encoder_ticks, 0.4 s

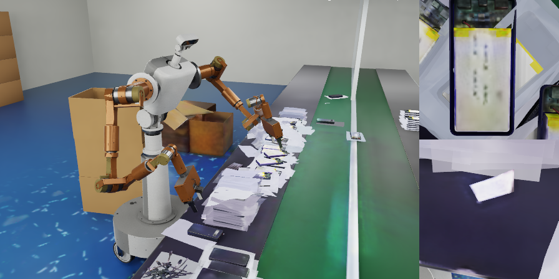R joints 127 -72 -63 -114 36 109 -6, 582 -420 71, 30 22 -93, 26 -95 -14, 84. L joints 7 84 -47 -91 -24 126 -106, 705 238 164, 25 25 -93, 72 -69 1, 84. Base. Camera 1341 -1644 896, -47 82 -34, 87 50 0
3490,1232,1327,755,2452,3287,1977,84,2133,3002,1517,1016,1772,3482,838,84,0,0,2048

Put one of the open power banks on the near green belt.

3438,1311,1406,767,2426,3212,1988,84,2133,3002,1517,1016,1772,3483,838,84,0,0,2047
